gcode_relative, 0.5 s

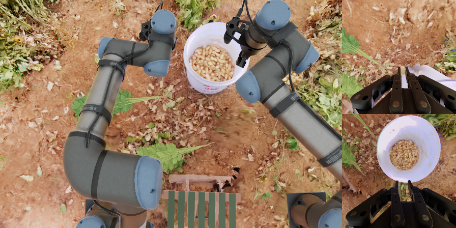R 599 -118 378, -1 0 -100, 88 -47 -1, 26. L 662 154 242, 2 -2 -100, 80 -60 3, 14. Camera 270 158 1304, 14 -2 -99, -3 -100 1

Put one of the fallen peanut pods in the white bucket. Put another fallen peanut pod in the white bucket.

T1 G91 G1 X-75.1 Y-17.1 Z27.1 A-0.1 B-0.1 C-37.0 S26.1
T2 G91 G1 X-9.6 Y-78.8 Z88.4 A0.9 B1.3 C0.0 S13.9
